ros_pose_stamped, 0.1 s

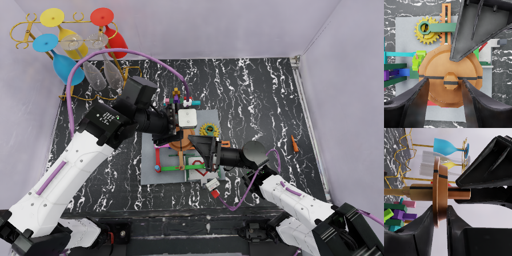R 272 -15 229, 15 99 -3, -8 4 100, 15. L 290 23 263, 10 -75 -66, -99 -5 -9, 41. Camera 73 -3 839, 37 -2 -93, -2 -100 1
right_pose: {position: {x: 0.2716, y: -0.0153, z: 0.2287}, orientation: {x: 0.026, y: 0.716, z: 0.693, w: 0.083}}
right_gripper: {position: 0.0150}
left_pose: {position: {x: 0.2898, y: 0.0229, z: 0.2635}, orientation: {x: 0.647, y: -0.640, z: 0.326, w: 0.254}}
left_gripper: {position: 0.0413}

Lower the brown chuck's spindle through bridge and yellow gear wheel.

right_pose: {position: {x: 0.2715, y: -0.0152, z: 0.2286}, orientation: {x: 0.026, y: 0.716, z: 0.693, w: 0.083}}
right_gripper: {position: 0.0000}
left_pose: {position: {x: 0.2857, y: 0.0186, z: 0.2569}, orientation: {x: 0.648, y: -0.644, z: 0.317, w: 0.253}}
left_gripper: {position: 0.0417}
